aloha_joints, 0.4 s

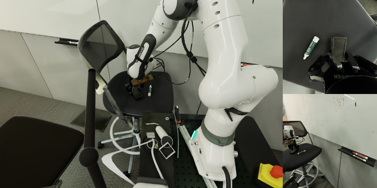R joints 27 44 13 -117 -25 160 26, 413 382 -108, 0 0 -100, -56 83 0, 50. Camera -415 257 643, 74 7 -67, 10 -99 0
[0.478, 0.761, 0.221, -2.046, -0.432, 2.787, 0.449, 0.59]

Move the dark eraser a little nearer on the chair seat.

[0.481, 0.775, 0.219, -2.033, -0.438, 2.778, 0.453, 0.19]
